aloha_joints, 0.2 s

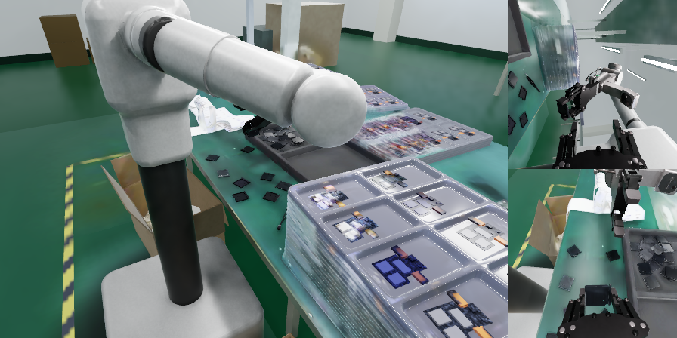R joints 70 65 -95 -124 43 19 34, 268 -21 167, -5 75 -66, 99 10 4, 39. L joints -60 71 101 -102 -123 39 -54, 295 91 230, 1 -100 8, 0 8 100, 55. Camera -110 -780 545, 38 76 -52, 89 -45 -1
[-1.052, 1.234, 1.756, -1.778, -2.139, 0.686, -0.937, 0.78, 1.228, 1.133, -1.664, -2.164, 0.751, 0.324, 0.589, 0.56]

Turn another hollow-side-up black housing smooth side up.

[-1.075, 1.211, 1.743, -1.700, -2.125, 0.737, -0.978, 0.78, 1.245, 0.892, -1.693, -2.128, 0.628, 0.659, 0.571, 0.41]
